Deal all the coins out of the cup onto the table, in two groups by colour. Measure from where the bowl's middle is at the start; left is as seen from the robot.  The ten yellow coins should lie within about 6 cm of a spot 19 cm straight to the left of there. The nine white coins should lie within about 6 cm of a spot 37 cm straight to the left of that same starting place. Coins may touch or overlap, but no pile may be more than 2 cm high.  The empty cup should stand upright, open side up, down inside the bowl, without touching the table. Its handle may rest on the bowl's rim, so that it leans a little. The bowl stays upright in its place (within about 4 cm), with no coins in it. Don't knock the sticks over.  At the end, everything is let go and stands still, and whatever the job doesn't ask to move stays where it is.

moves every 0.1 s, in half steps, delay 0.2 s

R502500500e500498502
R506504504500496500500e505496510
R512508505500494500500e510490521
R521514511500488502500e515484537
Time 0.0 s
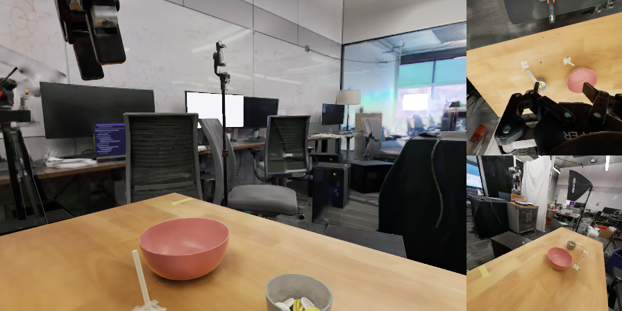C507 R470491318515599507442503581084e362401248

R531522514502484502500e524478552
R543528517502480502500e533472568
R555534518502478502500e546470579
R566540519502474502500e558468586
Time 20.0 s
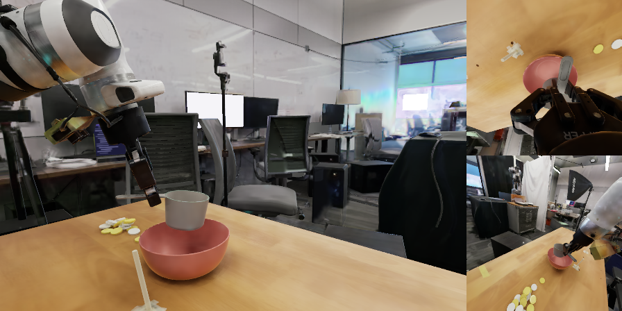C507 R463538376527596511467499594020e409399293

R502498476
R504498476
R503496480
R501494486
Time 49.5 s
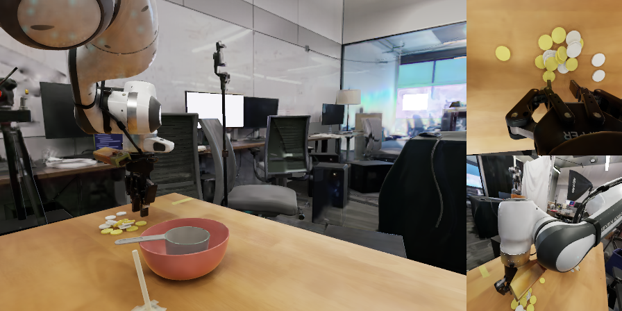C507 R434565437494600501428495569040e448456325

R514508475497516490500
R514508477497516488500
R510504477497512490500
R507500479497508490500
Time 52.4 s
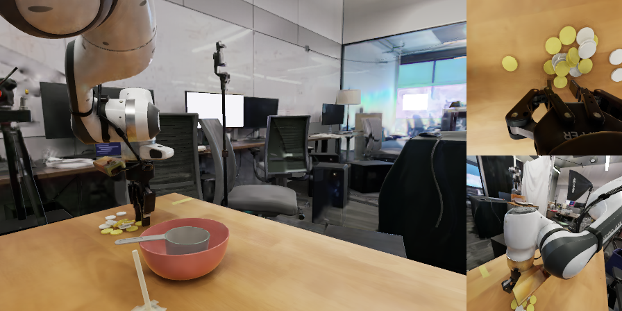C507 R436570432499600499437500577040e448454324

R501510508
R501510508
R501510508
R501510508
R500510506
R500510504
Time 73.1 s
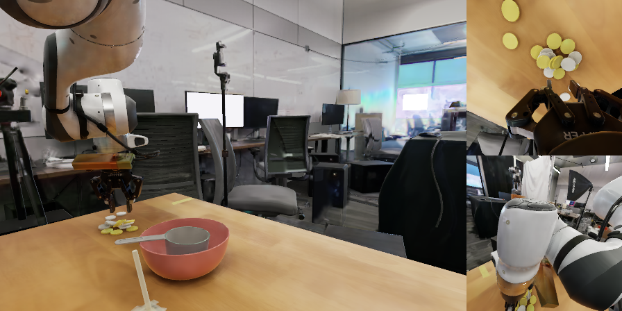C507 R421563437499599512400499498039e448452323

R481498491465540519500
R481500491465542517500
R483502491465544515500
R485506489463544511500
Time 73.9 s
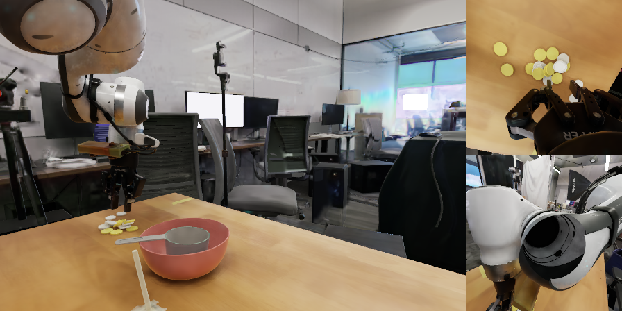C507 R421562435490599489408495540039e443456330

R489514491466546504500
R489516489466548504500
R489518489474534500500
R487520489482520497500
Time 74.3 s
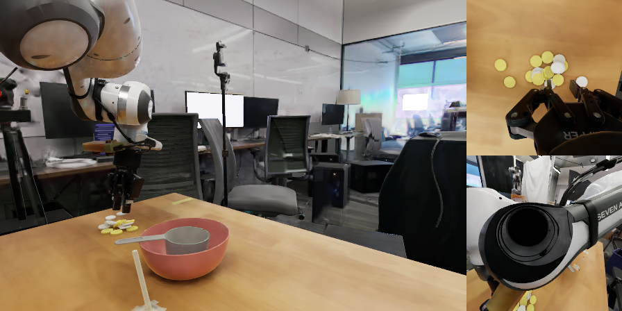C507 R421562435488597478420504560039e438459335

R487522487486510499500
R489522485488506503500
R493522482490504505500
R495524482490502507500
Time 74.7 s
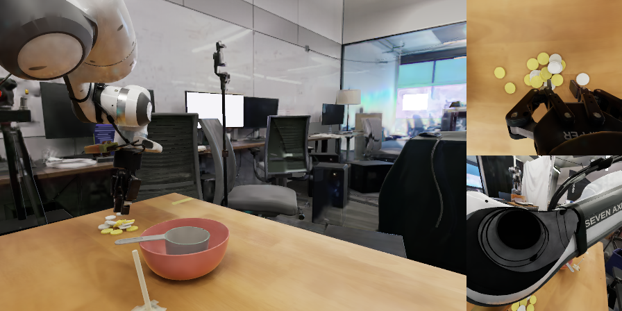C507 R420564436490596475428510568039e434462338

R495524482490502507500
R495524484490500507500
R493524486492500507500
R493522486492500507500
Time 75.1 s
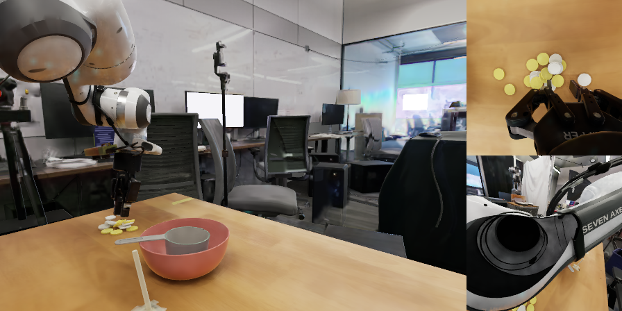C507 R420566436490596474429511569039e433462339

R493522488492500507500
R493522488492500507500
R493522488492500507500
R493522488492500507500
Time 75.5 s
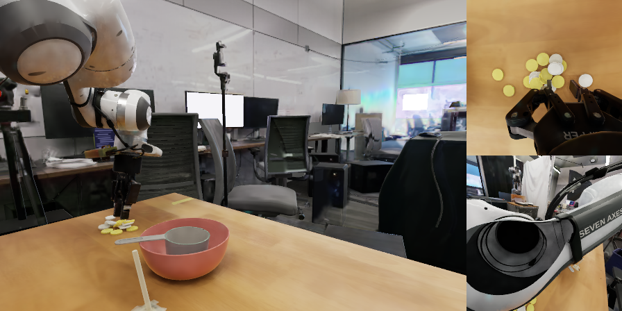C507 R420567435490596474429512569039e433463339

R495522488492500507500
R495520488492500507500
R495518488492498507477
R493516486494498506477
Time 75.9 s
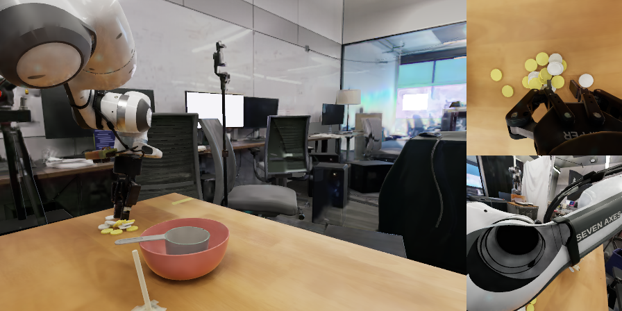C507 R420568436490596474429512569039e433464339

R493480484492498507480
R493444480494498506489
R492448478492498507500
R494456476492498507500
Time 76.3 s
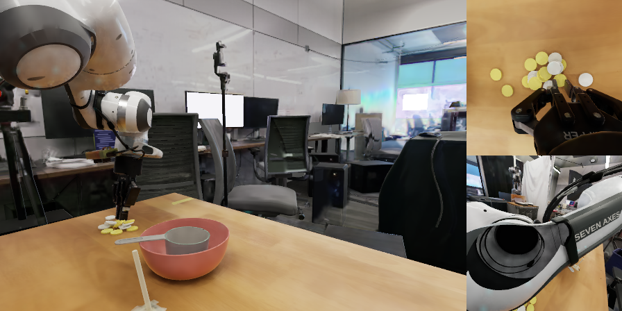C507 R420568436490596474429512570017e432464340

R494472474492498507500
R492486473493498509500
R490492471493498509500
R488492471493498509500
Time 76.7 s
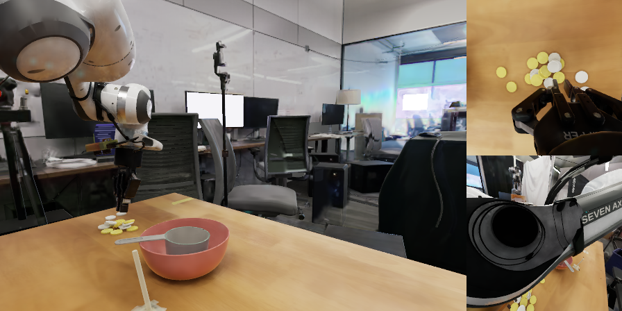C507 R421563437491596474429512569016e432462339

R490492477495498508500
R493492484496498506500
R497494492
R498496496
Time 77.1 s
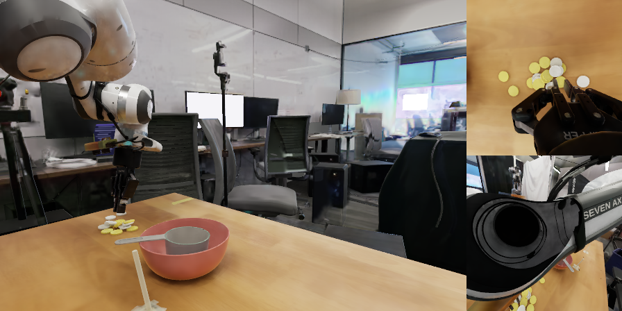C507 R420562434487595471429512569016e433462338

hold
hold
hold
hold
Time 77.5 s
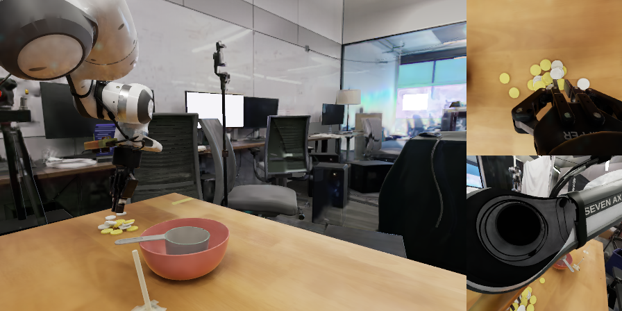C507 R419562433487595471428511568016e434461338

R502500504
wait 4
R502508504500500500523
R502514504500500500523
R502520506500500500520
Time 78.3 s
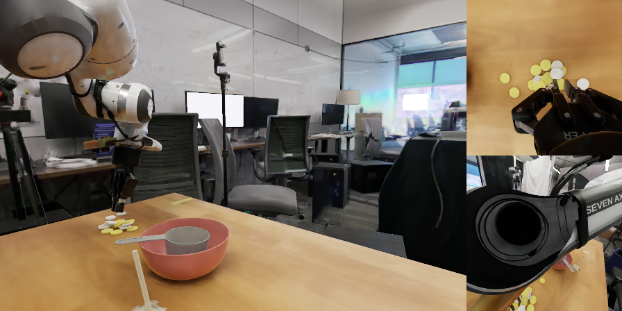C507 R419561433487595471428511568019e434461338

R502522506500502500512
R500520506
R499518508
R497516510
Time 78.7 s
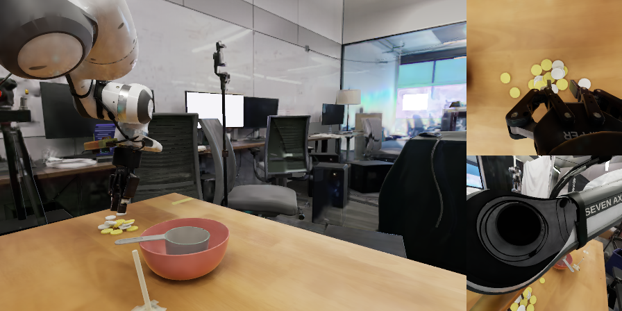C507 R420562433487595470428512568039e434461338

R497516510
R497516510
R497514510
R499512508
R501508508
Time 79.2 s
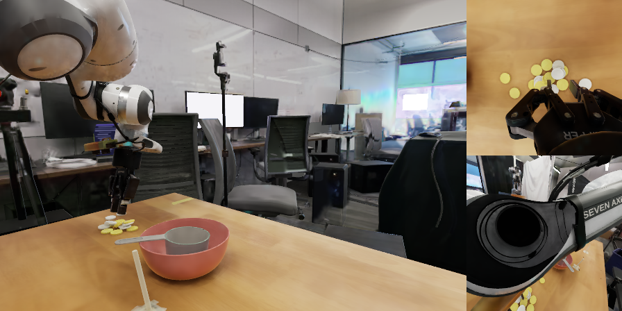C507 R420563433487595470428512568039e434462338

R500504506
R502500506
hold
hold
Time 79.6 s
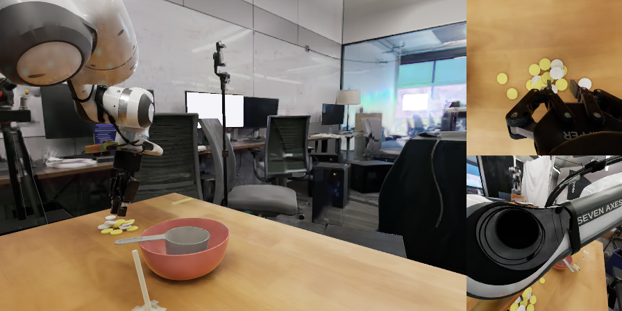C507 R419564433486594470429511569039e433463339

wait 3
R500488498500498504500
R500476498499498510500
R498474494500514506500
R495474490500530502500
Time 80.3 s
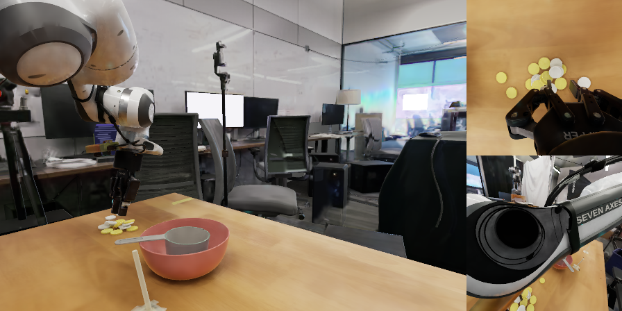C507 R420564434486595471428511569039e433463339

R491478485500542496500
R488480477500550494500
R486482471499552492500
R483482465499554490500
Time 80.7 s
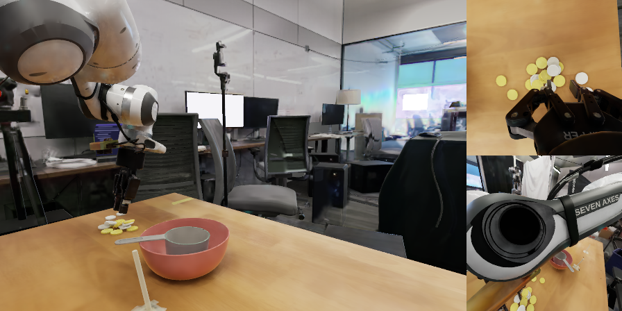C507 R420563435483595474438510578039e435462338

R485484463499554490500
R485484461497554488500
R485488461497554488500
R487490461497554488500
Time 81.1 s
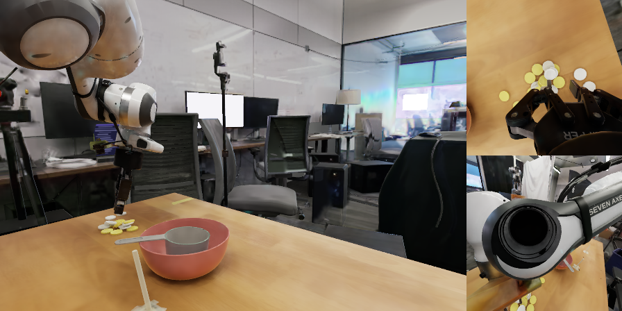C507 R419563434481596481463511592039e439458334

R489494461497554486500
R493496460497554486500
R495496462499554484500
R495498464499554482500
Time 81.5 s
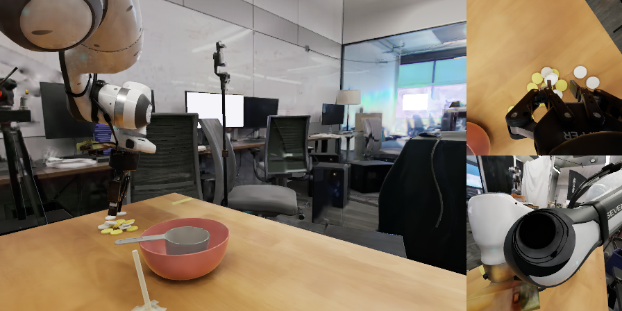C507 R417563433481597486489512599039e441454331

R498498466501554480500
R500500468500552476500
R502496472501538480500
R502492476499522484500
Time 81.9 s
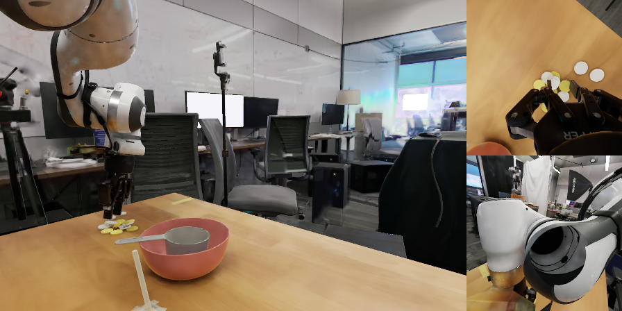C507 R416565432484598490513512598039e441451329

R503490480499510488500
R503490482499506490500
R503490484499504492500
R503492484499502492500
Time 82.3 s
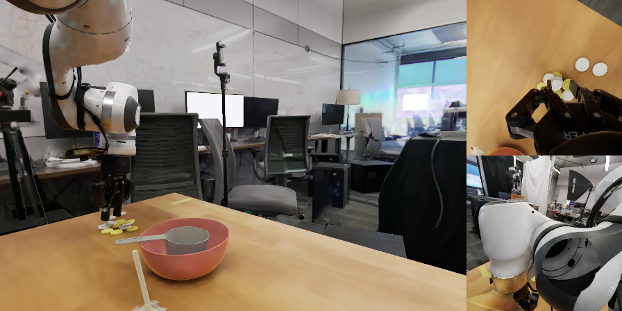C507 R416565430487599492525511596039e440447329

R501492486500502494500
R501494490
R500496494
hold
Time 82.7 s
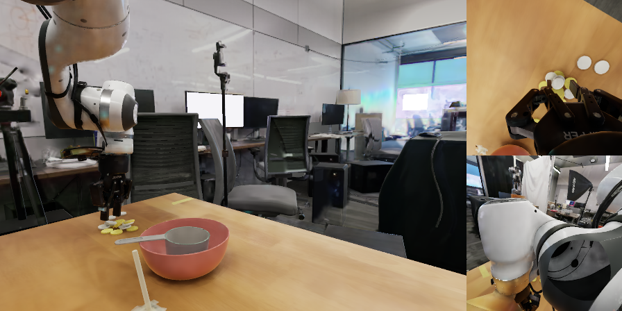C507 R416564429490599492526511596039e439445328

hold
hold
hold
hold
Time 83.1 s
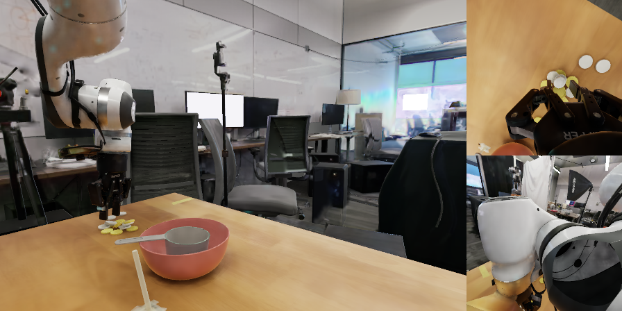C507 R417564428491599492527510596039e439444328

R498508504501500510500
R496514506499498518500
R494518506499498518500
R488520507499498518500
R485518511501498516500
R481514513501498514500
R481512515501498512500
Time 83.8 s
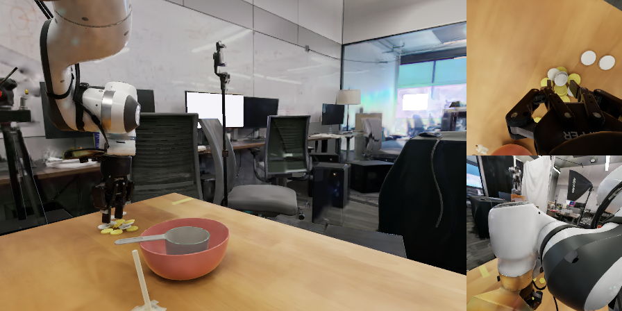C507 R418566427489599491526511596039e441445327

R485510515499498512500
R487510515499498510500
R487512515499498510500
R487512515499498510500
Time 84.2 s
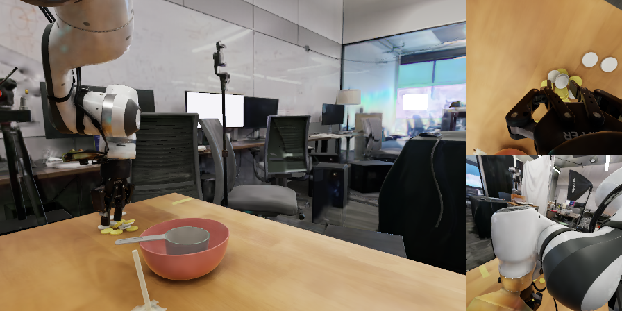C507 R418567427488599492526511596039e441447327

R487514515499498510500
R487512515499498510500
R487514513499498508500
R487512513499498508477
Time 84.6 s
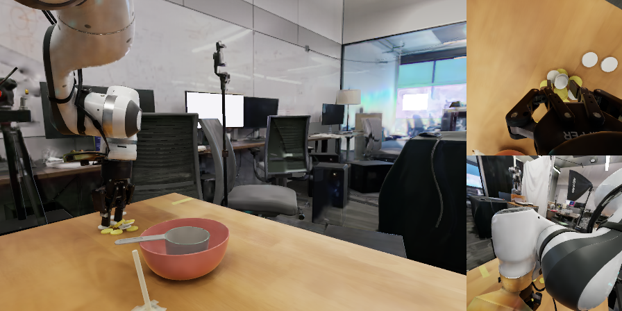C507 R418568427487599492526511596039e442447327

R485512513499498508477
R485478509499498508479
R484442505499498508489
R486444503499498508489
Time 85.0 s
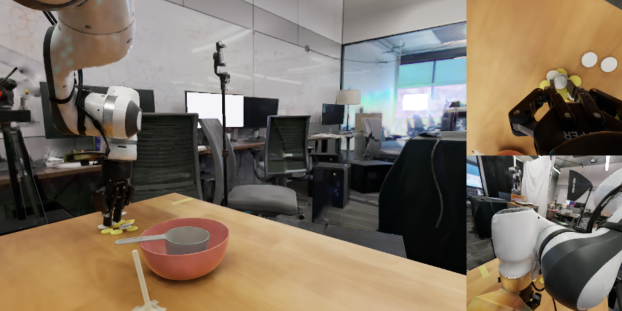C507 R418568428487599492526511596027e442447327

R492452497496498506489
R499468490496498504490
R499480486494498504490
R497486484494498504490
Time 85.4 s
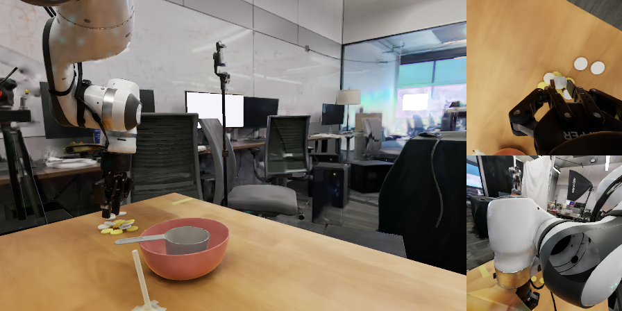C507 R416563430485599494527510596027e442446327

R497486484494498504490
R497486488496498502490
R499490492
R500492494
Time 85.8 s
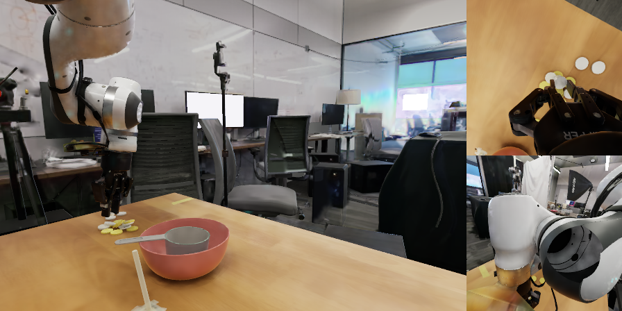C507 R416562429483598493526511596027e442446326

R500496496
R500500496
hold
hold
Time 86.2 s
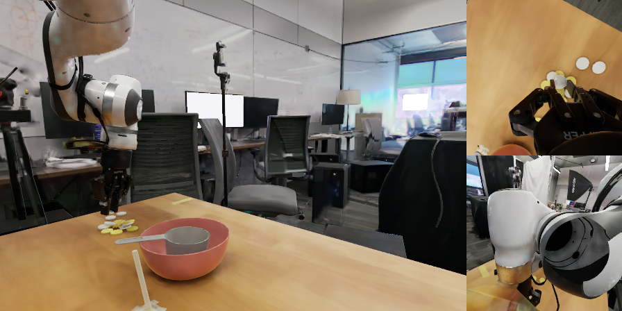C507 R416561428483598492525512596027e442445326

hold
hold
R504496522502492506490
R505492544507486512490
R509488562509482517490
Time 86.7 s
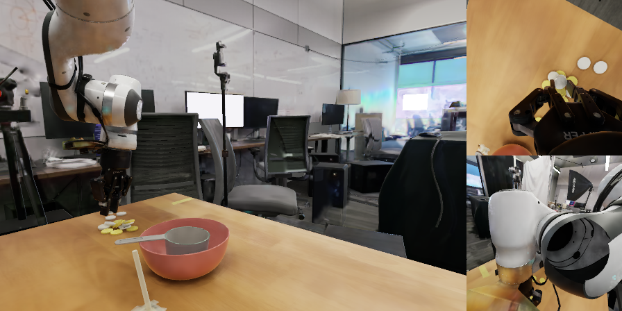C507 R416561428483598492525513596027e442445326

R508488576510480521490
R508514580509478507490
R506538580510478493490
R502558578511478479490
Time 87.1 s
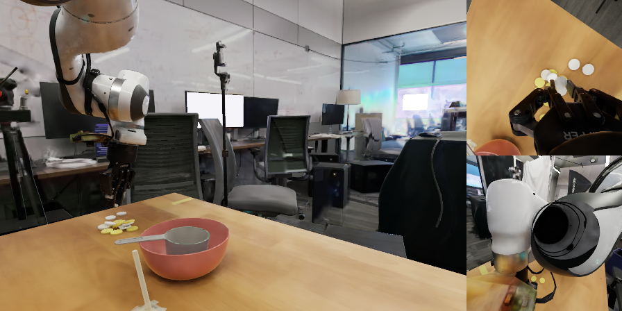C507 R418557434479598494515509598027e442447327

R506568578512476469490
R509566562510484471490
R510558549508490477490
R513550535507498487490
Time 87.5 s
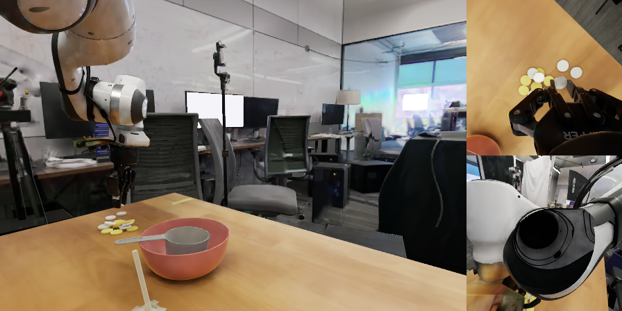C507 R418562442489599496502504600027e438451333

R516542527507500491490
R516534523508502495514
R512528521506502496512
R505504520505504514512
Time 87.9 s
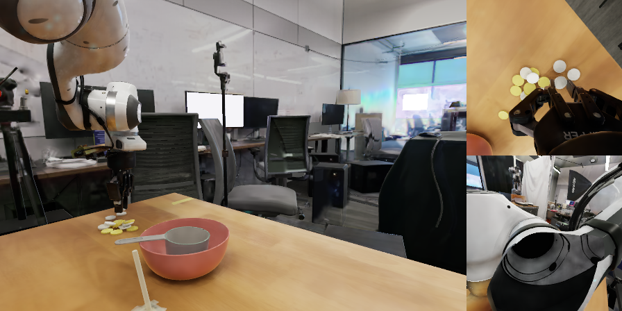C507 R418564444493600497500503600027e435453335

R503480520502504528500
R504466494502496530500
R507462465504488522500
R506482439503484512500
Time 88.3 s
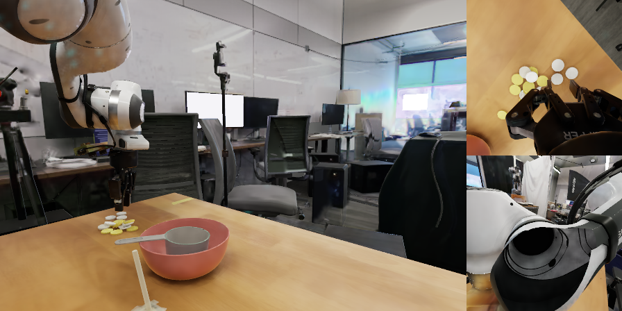C507 R419561445487599498500502600039e438453333

R498498424502484504500
R495506426502486500500
R496506448504490498500
R499512464505490488500
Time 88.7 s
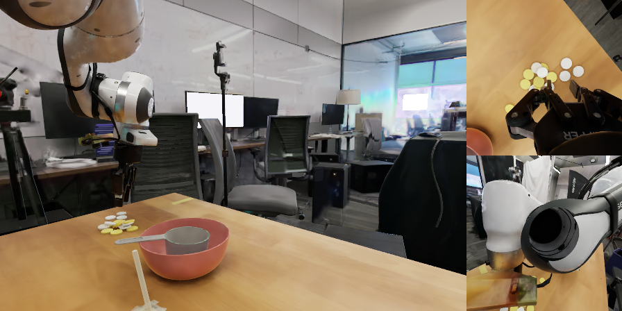C507 R420558437481598497494502600039e443450327

R504516476507490481500
R505520482508492477500
R505518490509496479500
R510516493507498481500
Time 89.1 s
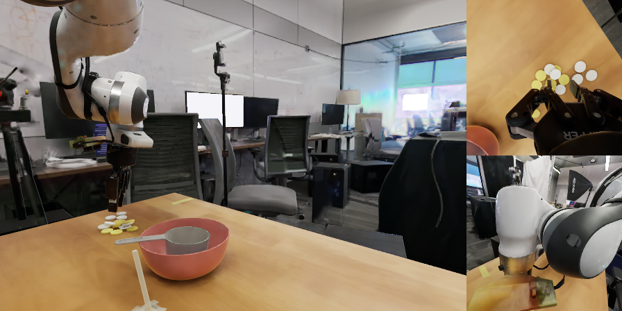C507 R419559430483599496488502599039e445446323

R514516495507498481500
R514516497509498479500
R512518499509498479500
R510518499509498479500
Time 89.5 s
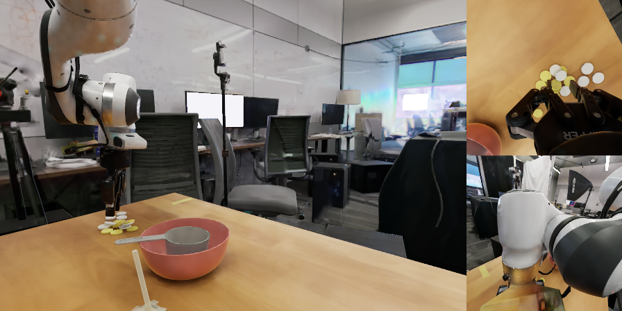C507 R419561427490599496485502599039e444444323

R508512503507500483500
R507506510507502487500
R507504514507502489500
R507502516507502491500
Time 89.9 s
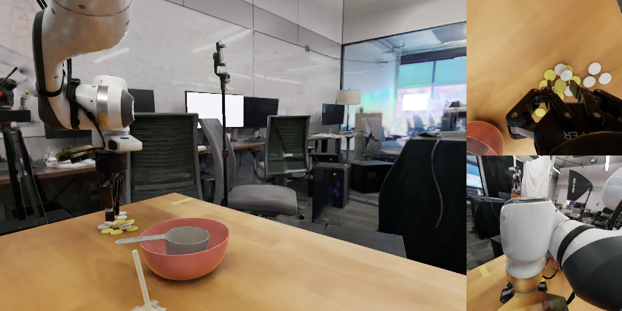C507 R420563425496600497483503598039e443442323

R505504516507502491500
R505504516508502493500
R503504514506502494500
R501504508
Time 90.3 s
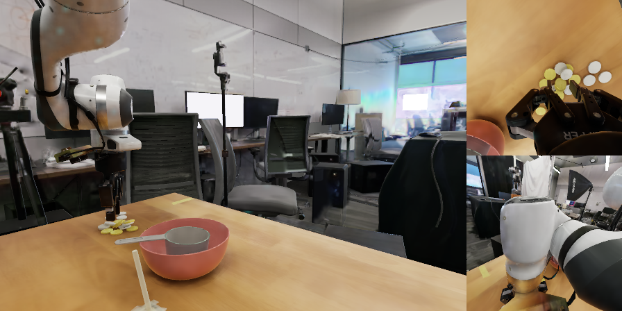C507 R420563425498600498483502599039e443441323

R500502506
hold
hold
hold
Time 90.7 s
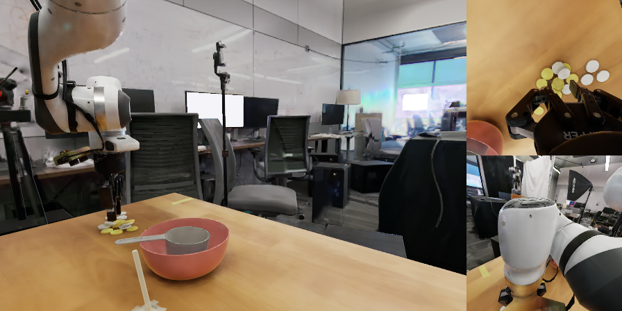C507 R420563427500600500484500599039e442441324

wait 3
R502494502494510500500
R504490502488520501500
R508492503484528499500
R508498503478532502500
R502506504482524501500
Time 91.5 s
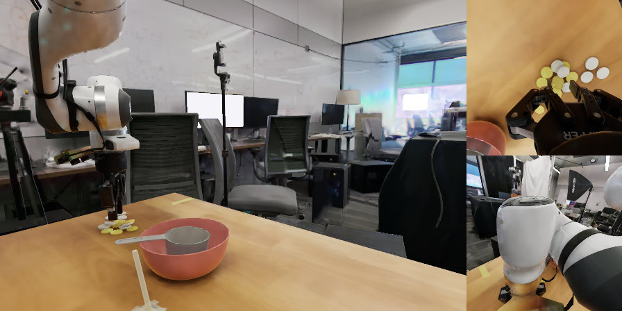C507 R422563427501600498491502600039e441441324

R496512502486516503500
R492522499490508505500
R490532495490506507500
R490534495490504507500
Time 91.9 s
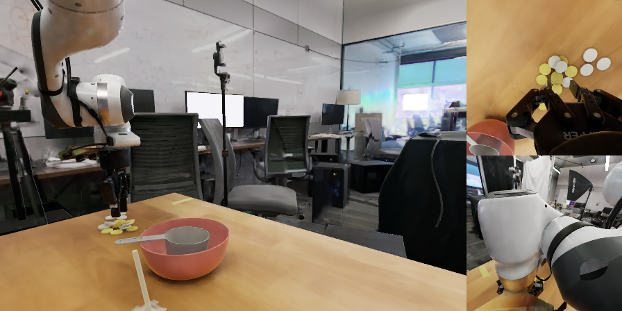C507 R423562428503600494500506600039e439441326

R490536497493504509500
R488532501492502507500
R488526501494502506500
R488524503494502506500
